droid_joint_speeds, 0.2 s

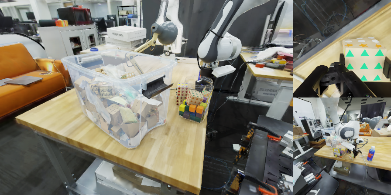R joints -26 30 -3 -129 5 160 -16, 460 -267 42, 0 -1 -100, 32 95 -1, 57. Camera 241 499 433, 56 -66 -49, -77 -64 -2

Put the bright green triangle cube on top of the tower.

[0.01, 0.00, -0.01, 0.00, -0.01, 0.00, 0.02, 0.80]
